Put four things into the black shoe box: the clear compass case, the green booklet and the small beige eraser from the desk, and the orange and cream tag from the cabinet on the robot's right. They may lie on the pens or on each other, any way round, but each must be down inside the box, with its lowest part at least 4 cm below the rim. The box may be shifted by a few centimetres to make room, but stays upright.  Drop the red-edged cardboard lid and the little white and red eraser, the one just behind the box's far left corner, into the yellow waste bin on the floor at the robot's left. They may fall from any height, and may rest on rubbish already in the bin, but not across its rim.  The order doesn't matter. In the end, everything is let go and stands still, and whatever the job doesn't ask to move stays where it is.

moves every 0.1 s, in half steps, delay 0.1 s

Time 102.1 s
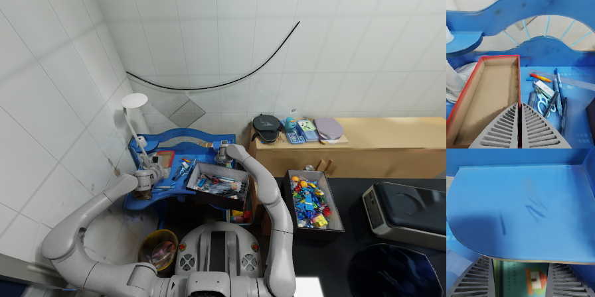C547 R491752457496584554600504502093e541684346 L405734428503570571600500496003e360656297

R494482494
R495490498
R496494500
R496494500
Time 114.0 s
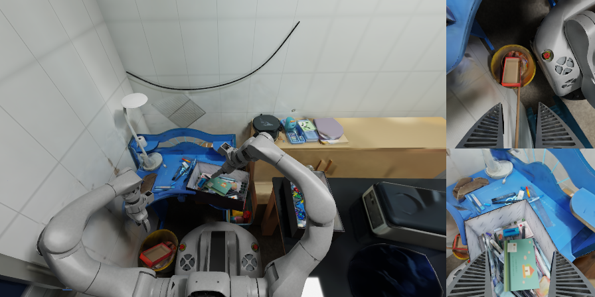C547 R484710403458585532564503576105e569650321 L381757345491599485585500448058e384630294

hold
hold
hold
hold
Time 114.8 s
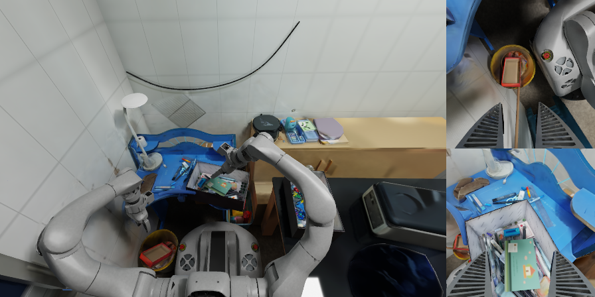C547 R483710403458585532564503577105e569650321 L382757345491599485585500448058e384630293

hold
hold
hold
hold
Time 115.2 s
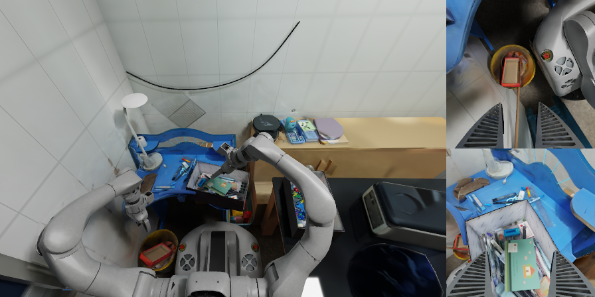C547 R483710403458585532564503577105e569650321 L382757345491599485585500448058e384630293

done
